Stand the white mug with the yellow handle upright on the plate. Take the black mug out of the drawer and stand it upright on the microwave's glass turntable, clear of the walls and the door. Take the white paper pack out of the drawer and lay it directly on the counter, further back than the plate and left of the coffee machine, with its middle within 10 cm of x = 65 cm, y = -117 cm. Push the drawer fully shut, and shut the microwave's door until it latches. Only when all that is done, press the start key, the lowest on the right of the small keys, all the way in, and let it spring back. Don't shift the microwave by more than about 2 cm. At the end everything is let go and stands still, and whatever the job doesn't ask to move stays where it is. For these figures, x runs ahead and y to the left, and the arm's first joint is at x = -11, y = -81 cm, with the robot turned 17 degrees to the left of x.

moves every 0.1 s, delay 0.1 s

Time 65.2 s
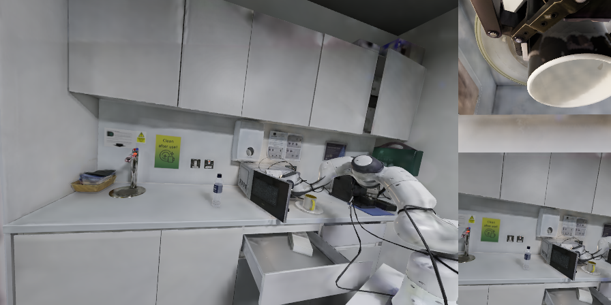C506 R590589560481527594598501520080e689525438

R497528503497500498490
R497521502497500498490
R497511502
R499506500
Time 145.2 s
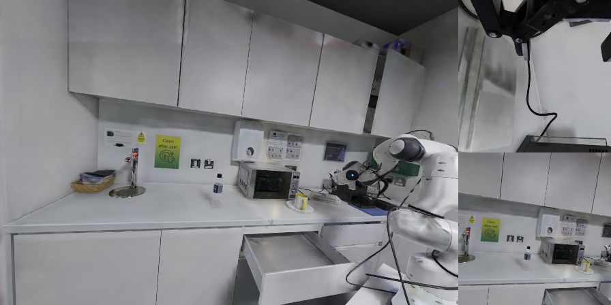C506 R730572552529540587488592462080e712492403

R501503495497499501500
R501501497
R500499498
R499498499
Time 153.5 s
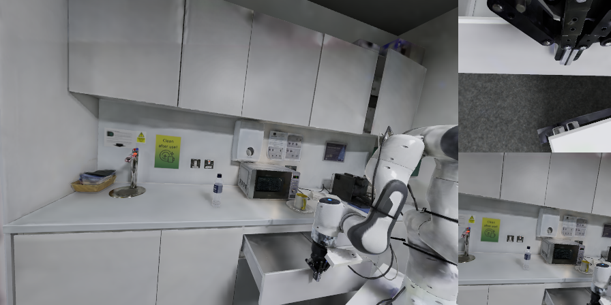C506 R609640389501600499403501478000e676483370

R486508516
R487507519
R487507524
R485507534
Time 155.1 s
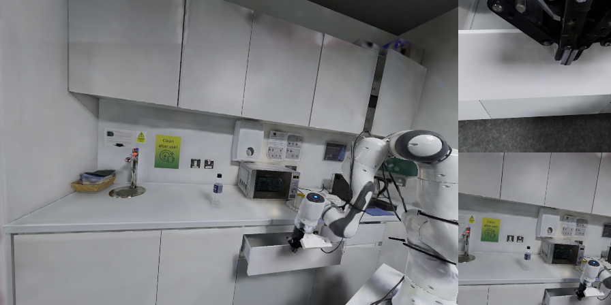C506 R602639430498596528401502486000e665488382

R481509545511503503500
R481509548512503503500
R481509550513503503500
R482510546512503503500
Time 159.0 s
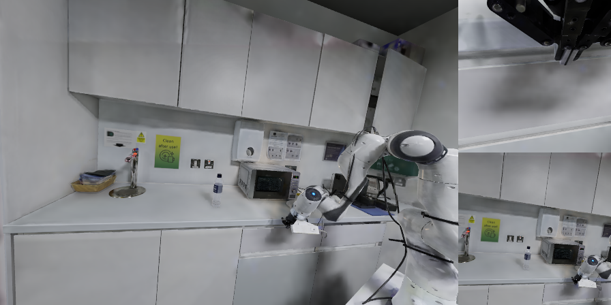C506 R607621460500582557400501498000e674486381

R539432500506502501500
R540435504506501501500
R539442516505500501500
R538447525504498500500
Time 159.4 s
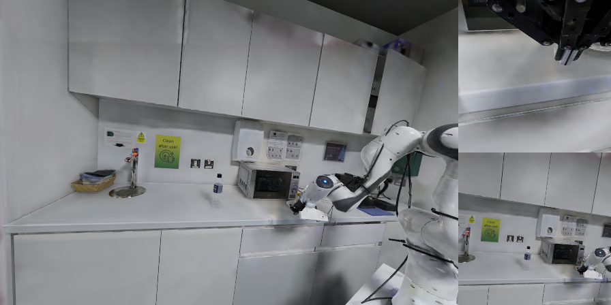C506 R619598465501576564400500502000e699482375

R535454537503496500500
R532459544503495500500
R526466544503494499500
R518470542504494500500
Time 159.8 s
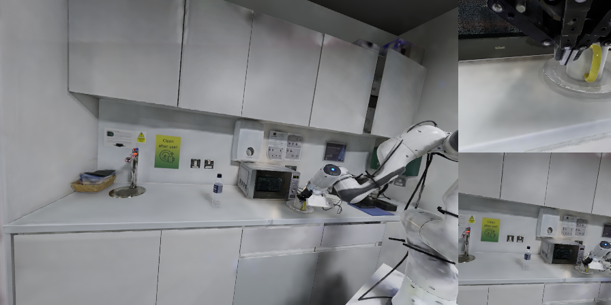C506 R630586476502575566400500502000e710482372

R511474540504493500500
R503483528503494500500
R502485530503493500500
R503486535503493500500
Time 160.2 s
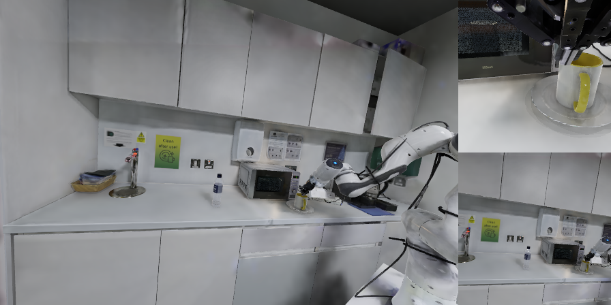C506 R636580486500573568400500500000e713483371

R506485542503493500500
R504490535503494499500
R503494538503494499500
R501498542503494499500
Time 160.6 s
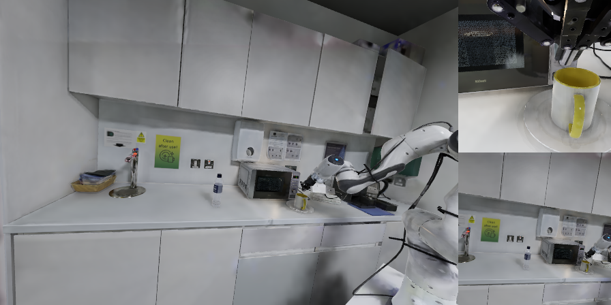C506 R641575495497572569400499497000e713483373

R503499549503493499500
R500501540503494498500
R500504542503494498500
R499506544503494498500
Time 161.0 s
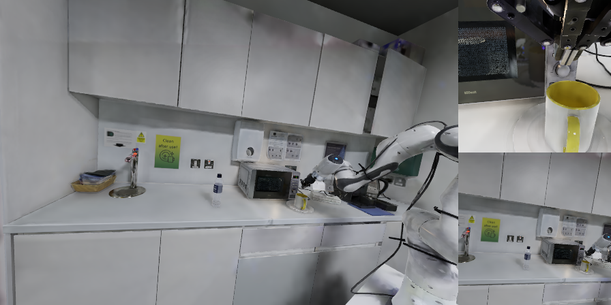C506 R645574505495571570400498494000e707482376

R500507548503494498500
R499507541502495498500
R497507538502495498500
R494507534502495498500
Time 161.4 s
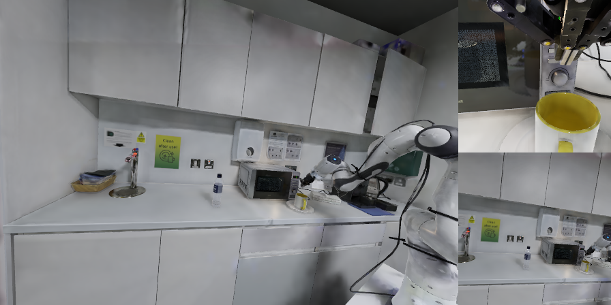C506 R648575516493570571400499492000e699482381

R494506531502495499500
R494506528502496499500
R494505525502496499500
R493505522502496499500
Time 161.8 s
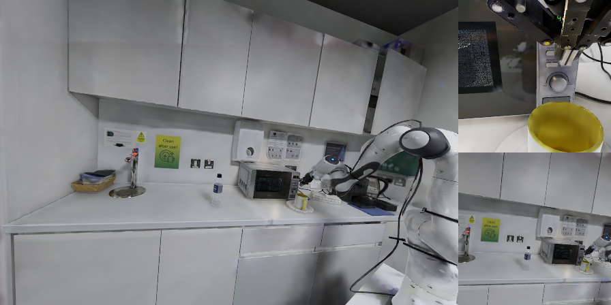C506 R649576522493570571400499491000e692483385

R493505519502496499500
R493505518502496499500
R492505517501496499500
R492504517501496499500
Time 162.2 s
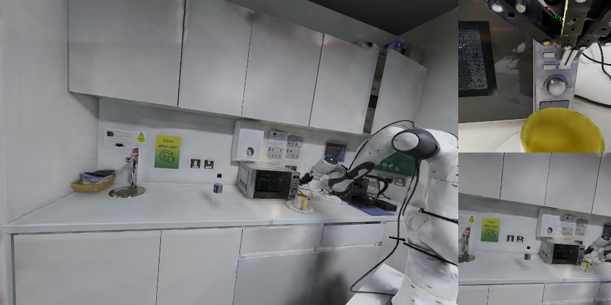C506 R651576526492570571400499490000e688484387

R490504513502496499500
R489505510502496499500
R489505508502496499500
R489504507502497499500
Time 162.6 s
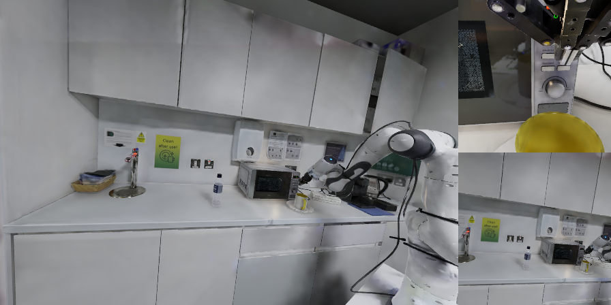C506 R651576527492570571401500490000e687484388

R489503507502497499500
R489503507502497500500
R490504506501497499500
R494504504
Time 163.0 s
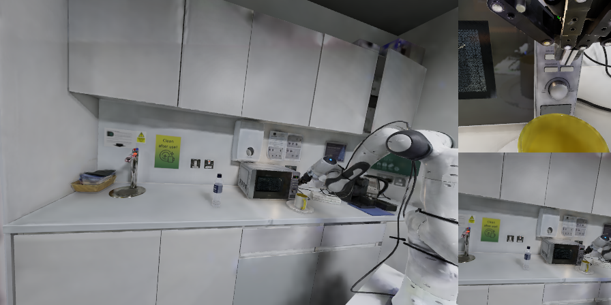C506 R649577529491569572401500487000e685485390

R497502503
hold
R501498500
R501498499
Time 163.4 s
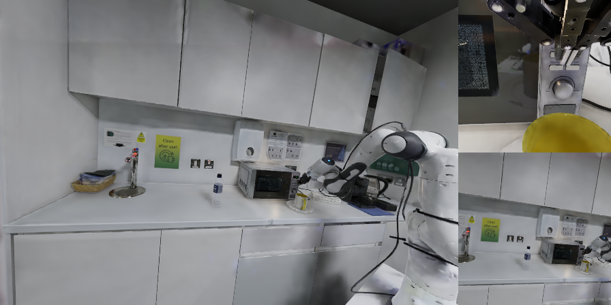C506 R648577530491569572401501487000e683485391

R501498498
R500499497
R500499497
R500499497
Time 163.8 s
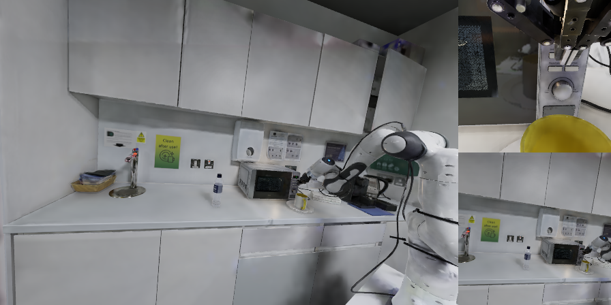C506 R648577530491569572401501487000e683485391

R500499497
R500499497
R500499497
R500499497
R500500497
R500501497
R501502497
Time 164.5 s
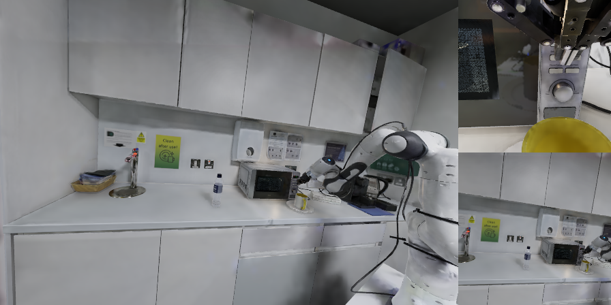C506 R648576530490569572401500486000e683485390

R501502498
R501502499
hold
hold
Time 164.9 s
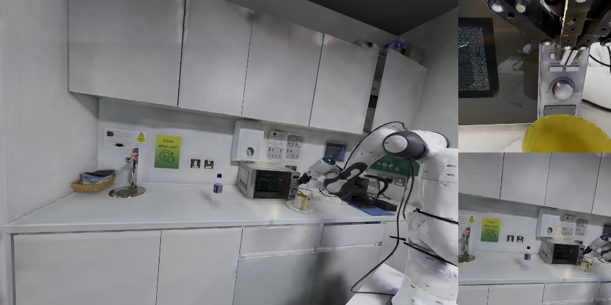C506 R648577529490569572401500486000e684485391

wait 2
R507510506
R514521513
R519530519
R518534523
R513530522
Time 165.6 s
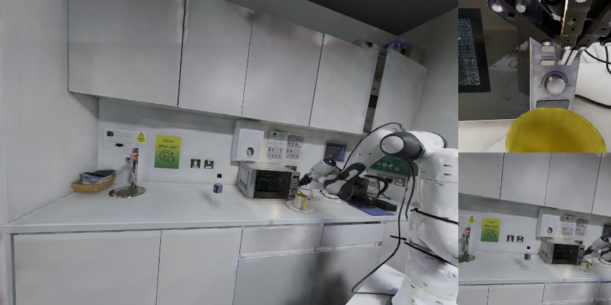C506 R653582531491570571401501487000e682486393

R505523524
R498514527
R495507525
R494505525
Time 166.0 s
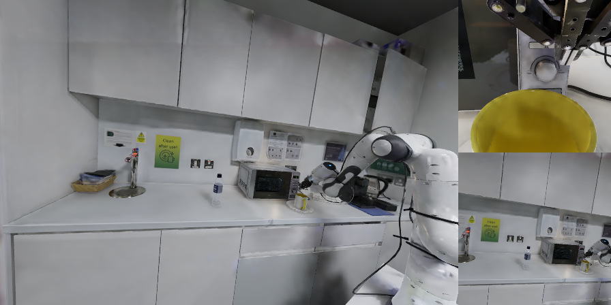C506 R655587535491570571401501487000e681489398

R495505524
R496506523
R497507521
R498508519
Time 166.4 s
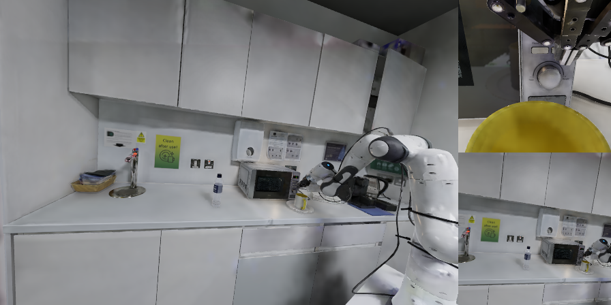C506 R654586538490569571401500486000e681490401

R498508517
R498508516
R498508516
R499508516
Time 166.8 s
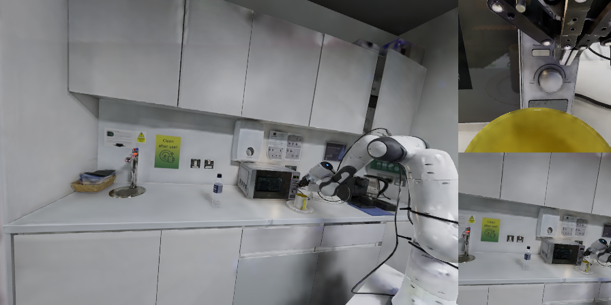C506 R653586540490569572401500486000e681491403

R499509516
R500509516
R500510514
R500510512
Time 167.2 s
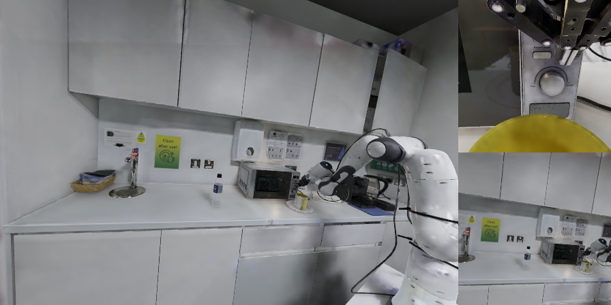C506 R653586541489569572401500486000e681491403

R500510511
R500509510
R500509510
R500508509
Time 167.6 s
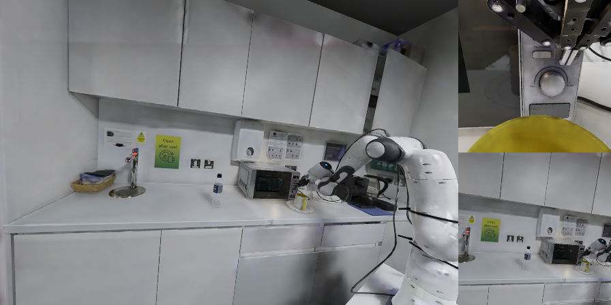C506 R653587542490569572401500486000e681492404

R500506507
R500504504
R500500500
R500500500
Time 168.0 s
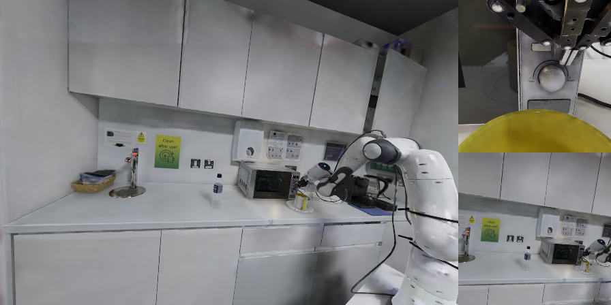C506 R653589543491569571401501486000e680493406

hold
hold
hold
R499498500
R499497500
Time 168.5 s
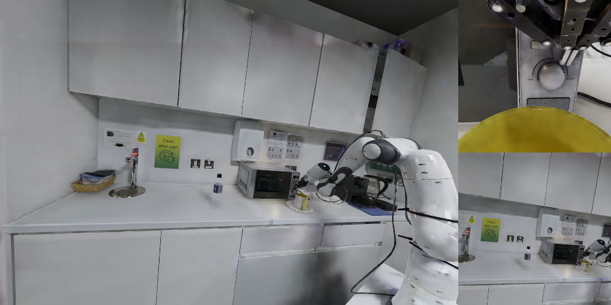C506 R653589543491570571401502486000e679493406

R499498500
R499498500
R499498500
R499498500
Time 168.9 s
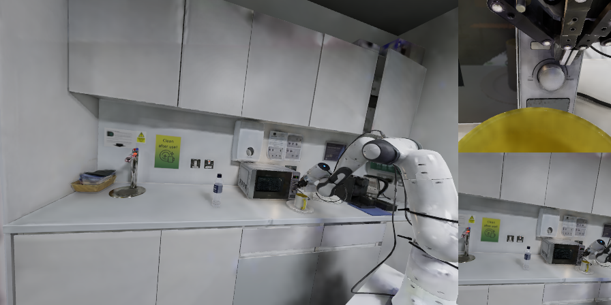C506 R653589543491569571401501487000e679493406

R499498500
R501495492
R502492486
R502491481
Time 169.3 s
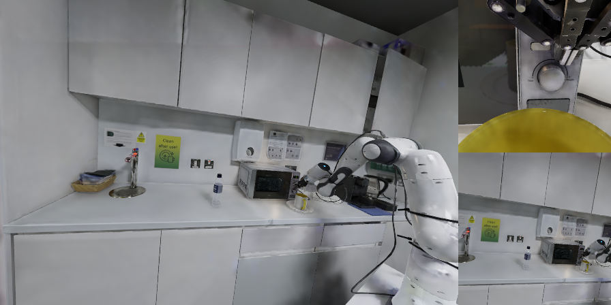C506 R653588543491569572401501487000e678493405

R502493481
R503494478
R504496477
R505497476
